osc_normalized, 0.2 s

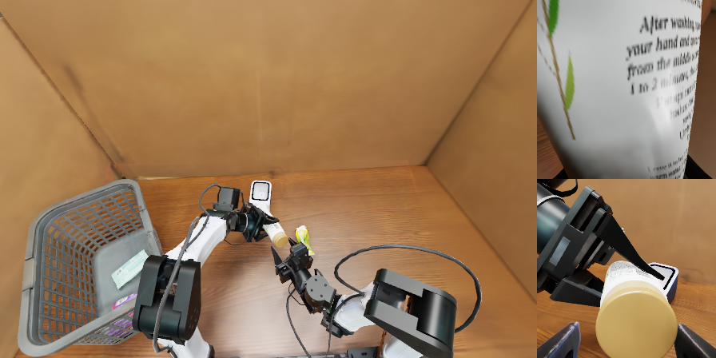R 288 13 179, 91 42 1, 42 -91 -1, 58. L 367 38 166, 18 -81 -55, 46 -43 78, 40. Camera -40 59 851, 67 -2 -74, -5 -100 -2

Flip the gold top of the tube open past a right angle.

[0.001, 0.000, 0.001, 0.001, 0.005, 0.002, -0.04, 0.000, 0.000, 0.000, 0.000, 0.000, 0.000, 0.30]
